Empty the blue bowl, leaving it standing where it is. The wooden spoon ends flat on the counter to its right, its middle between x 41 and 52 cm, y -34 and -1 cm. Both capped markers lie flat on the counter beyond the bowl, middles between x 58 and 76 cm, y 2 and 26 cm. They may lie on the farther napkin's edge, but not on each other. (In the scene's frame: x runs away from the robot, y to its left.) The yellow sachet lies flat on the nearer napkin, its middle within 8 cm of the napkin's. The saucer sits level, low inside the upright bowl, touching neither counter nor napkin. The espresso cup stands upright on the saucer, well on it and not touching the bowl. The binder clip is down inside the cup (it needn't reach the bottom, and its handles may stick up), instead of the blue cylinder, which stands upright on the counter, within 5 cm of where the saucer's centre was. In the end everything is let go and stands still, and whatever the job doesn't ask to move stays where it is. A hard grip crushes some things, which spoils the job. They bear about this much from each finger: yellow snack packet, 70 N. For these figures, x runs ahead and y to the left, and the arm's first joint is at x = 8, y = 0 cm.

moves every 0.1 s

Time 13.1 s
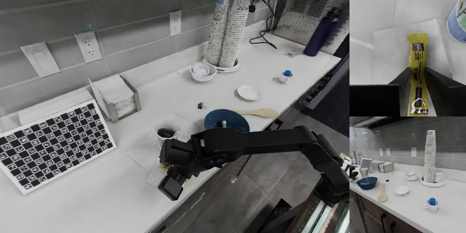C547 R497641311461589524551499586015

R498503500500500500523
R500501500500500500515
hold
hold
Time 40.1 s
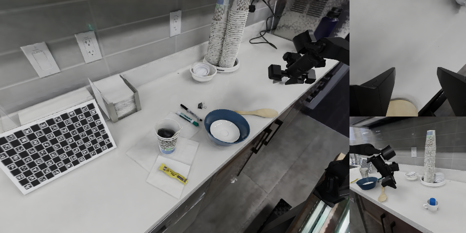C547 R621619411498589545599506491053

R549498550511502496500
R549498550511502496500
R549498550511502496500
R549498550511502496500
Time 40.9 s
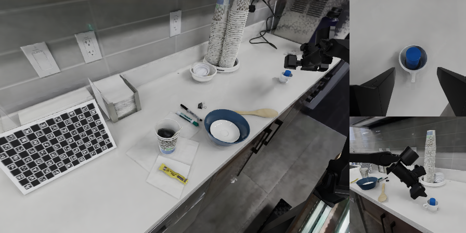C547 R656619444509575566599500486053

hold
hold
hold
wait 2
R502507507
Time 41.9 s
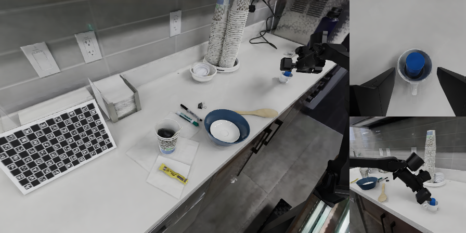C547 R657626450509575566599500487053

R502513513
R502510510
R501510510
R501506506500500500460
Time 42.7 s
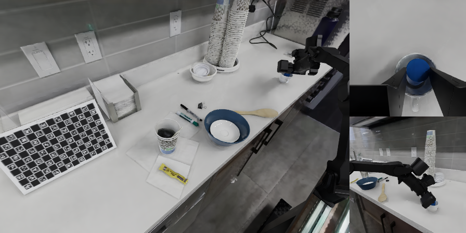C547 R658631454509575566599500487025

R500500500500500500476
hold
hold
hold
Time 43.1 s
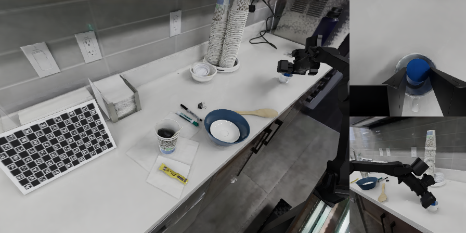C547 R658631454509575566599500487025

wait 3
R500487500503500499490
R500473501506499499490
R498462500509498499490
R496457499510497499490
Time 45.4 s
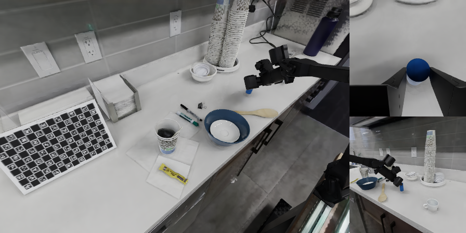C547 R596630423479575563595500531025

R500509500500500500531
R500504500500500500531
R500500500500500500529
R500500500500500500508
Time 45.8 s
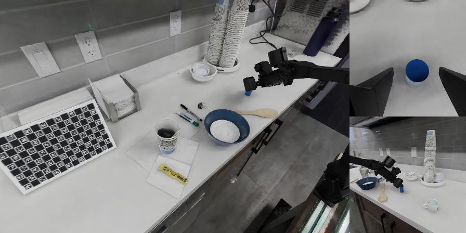C547 R596632423479575563595500531057

hold
hold
hold
R504491494500501500500
R507481490500502500500
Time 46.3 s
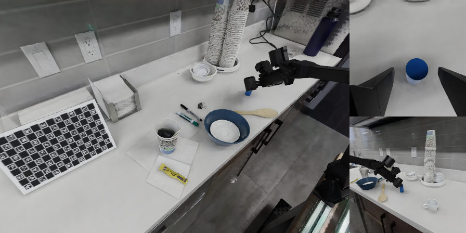C547 R597630422479575563595500531056

R522477493500505500530
R534476500500508500530
R548485513499511500519
R553494522499512500500
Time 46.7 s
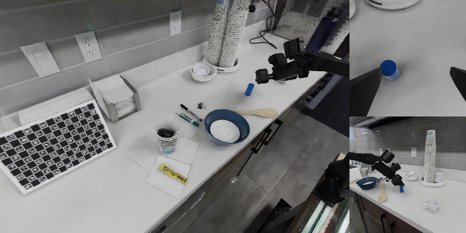C547 R608622422486575565598500522087

R556500527499512500500
R556501528499512500500
R557501528500512500500
R556501528500512500500
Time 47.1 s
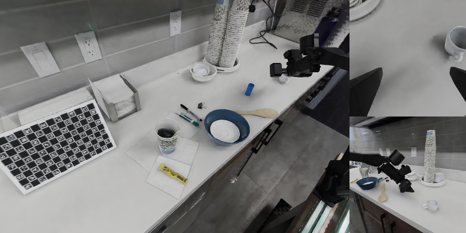C547 R635622434498575566600500502086

R555501527499512500500
R554500526499511500500
R543501521499509499500
R532501517500507500500
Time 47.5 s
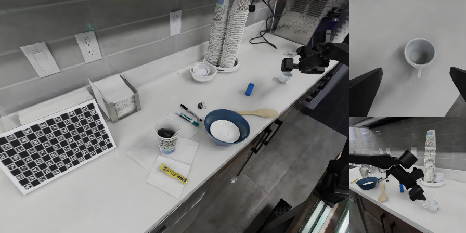C547 R653622442507576565599500489086

R516501508500503500500
R506501502
hold
hold
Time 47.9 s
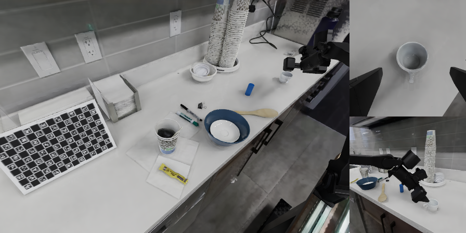C547 R657623444509576565599500486086

hold
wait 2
R500509509
R501519517
R502523520
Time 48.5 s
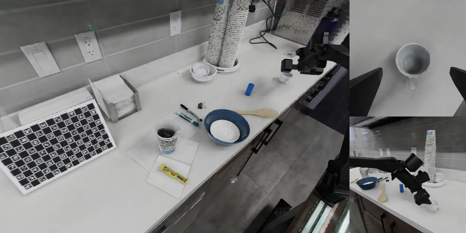C547 R657628448509576564599500487086

R503522519
R501517517
R502513514
R501511512
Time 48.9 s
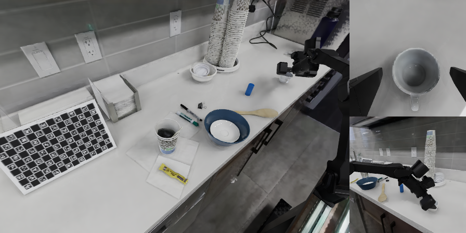C547 R658635454509576564599500487086

R502511511
R501508506500501500460
R501503502500501500460
R500500500500500500460
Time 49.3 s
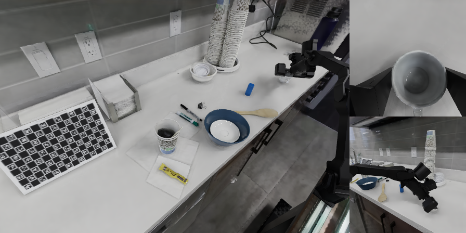C547 R658637456509576564599500487058

R501499500500500500460
R500500501500500500460
R500499501500500500460
hold
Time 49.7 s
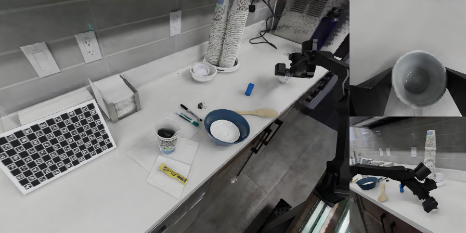C547 R658637457509576564599500487058

hold
hold
hold
R499486497503499500490
R498472495506498499490
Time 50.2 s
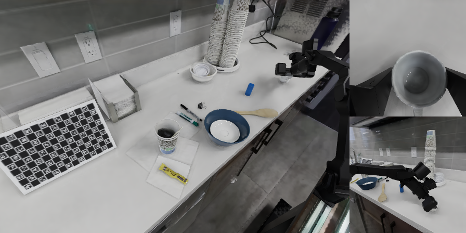C547 R658637456509576564599500487058

R492461488507496499490
R485456482507495499490
R474464472506492499490
R467473466504491499490
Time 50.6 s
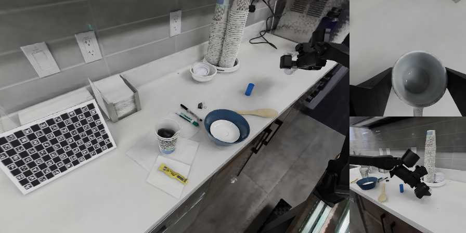C547 R651619448504568573600499495058

R458486459501489499490
R452494454500488499490
R448499451499487500490
R448501451498487500490
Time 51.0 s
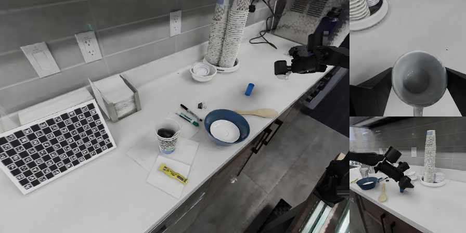C547 R631616430492569572599499512058

R449501451498487499490
R449502451498488499490
R449501451498488499490
R450501452498487499490
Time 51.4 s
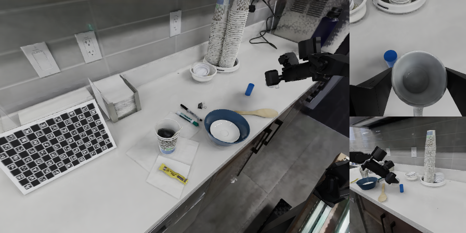C547 R609615411480570568595498530058

R449501452498487499490
R449502452498487499490
R449502451498488499490
R449501451498488499490
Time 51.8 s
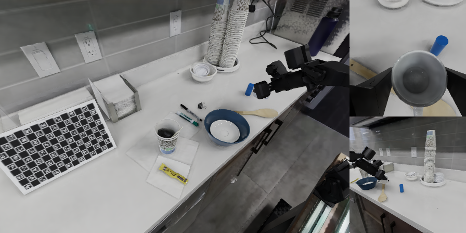C547 R590616395470572562589498545058

R449501451498488499490
R450501451498487499490
R450501451498487500490
R449502451498488500490
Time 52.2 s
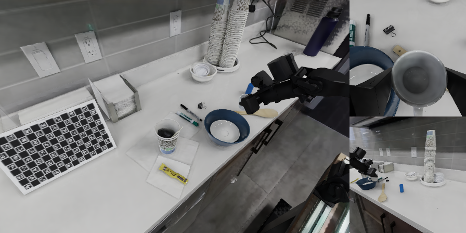C547 R567616374459574553579499562058

R452507455499489499490
R456512458499489499490
R467525468499491500490
R475536476499493500490
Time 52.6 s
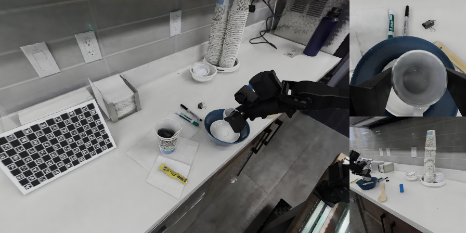C547 R550623359453575546569499572058

R488534489499496499490
R496525496
R500518500
R500516500
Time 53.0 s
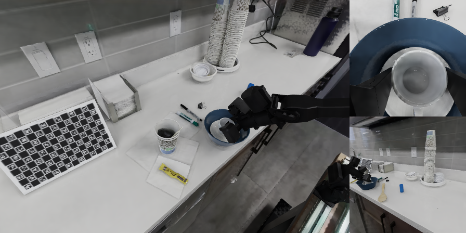C547 R548632357452576544568499574058

R501509501500500500525
R500504500500500500525
R500501500500500500523
hold
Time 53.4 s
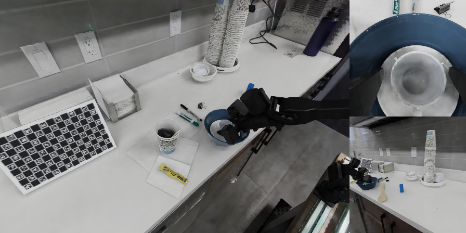C547 R548634357452575545568500574082

hold
hold
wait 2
R501488500499502501500
R502475499497504502500
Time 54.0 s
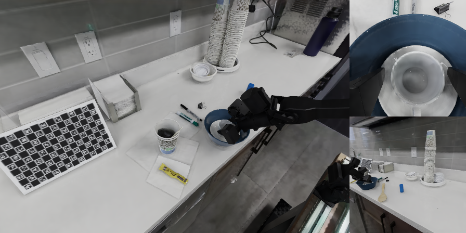C547 R548632357452576544568500573080

R500461505493510504500
R498455511490515506500
R492467525484522509460
R487482536480527511460
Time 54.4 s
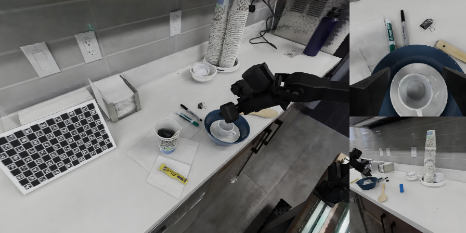C547 R547618364456578543583518553056

R482500546478531512470
R480512549479531512491
R480520550479530512510
R480521549479529512500
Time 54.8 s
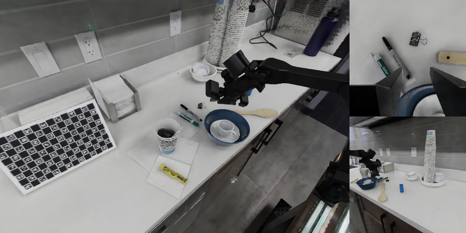C547 R540624384460583538591542505035

R484517539484523510500
R488513530488517507500
R493506514494508503500
R498501505498503501500
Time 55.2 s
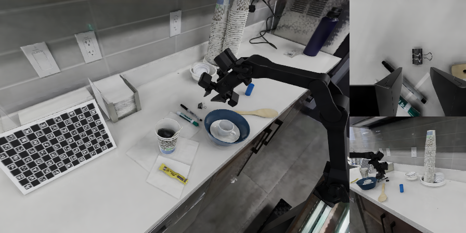C547 R536629394460585534585548480035

hold
hold
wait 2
R495509505501500496500
R490519510503500492500
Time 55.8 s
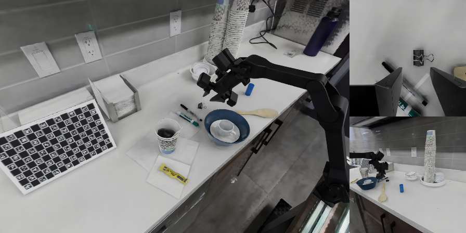C547 R535631395463586535587546481035

R489521510503500493500
R491518509502501495500
R493515508
R494514507
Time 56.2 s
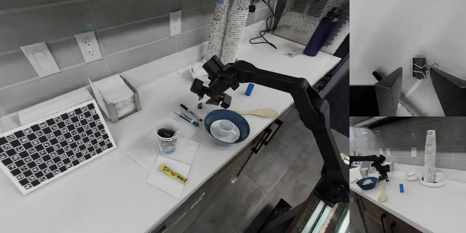C547 R532638398469587537590540481035

R497509503500500500465
R499503502500500500465
R500500501500500500479
hold
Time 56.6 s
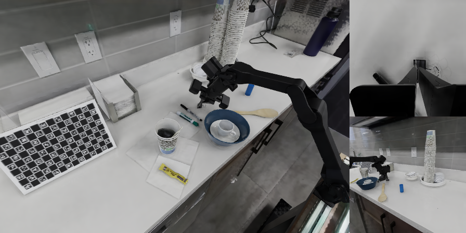C547 R531639399468587538589541482001

R501502499
R501502499
R500502499
R500502500
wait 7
R501490499501500502499
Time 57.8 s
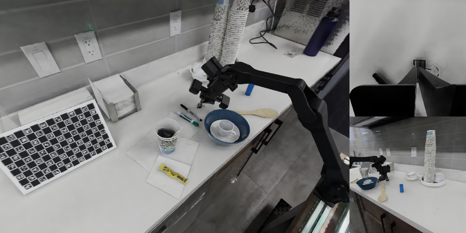C547 R531639399468587538589541482001

R501481499502500503499
R503471498503500504499
R502461498504500505499
R501472499503500504499
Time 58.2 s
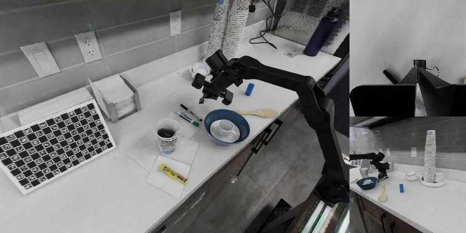C547 R532630398465585540588544483001

R500487500
R499497500
R499497500
R499495500
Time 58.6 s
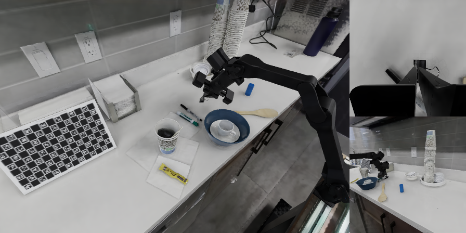C547 R532629398465584540588545483001

R499495500
R499497500
hold
hold
